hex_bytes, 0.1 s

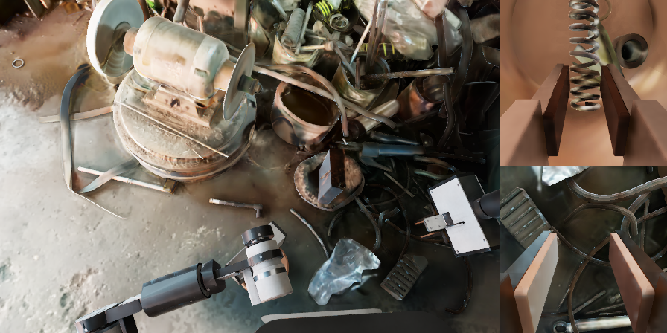R 427 728 151, -12 99 -2, -22 -1 98, 28. L 57 880 92, 5 100 -5, -73 0 -68, 17. Camera 950, 5 93 38, 100 -5 0

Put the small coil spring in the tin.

800800800800800800A64800800800800800800C8B
